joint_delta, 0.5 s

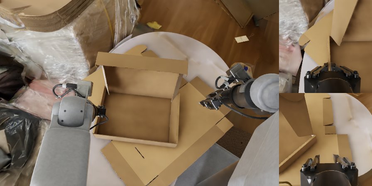R joints -97 43 -3 124 65 -10 59, 204 -237 87, 46 -12 -88, -25 -97 0, 38. L joints 15 -61 50 -74 -41 39 15, 507 13 57, 23 -41 -88, -87 -49 0, 7. Camera 171 215 850, 28 -38 -88, -81 -59 0

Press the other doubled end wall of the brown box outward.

R500500500500500500500501 L594568478331311527199493
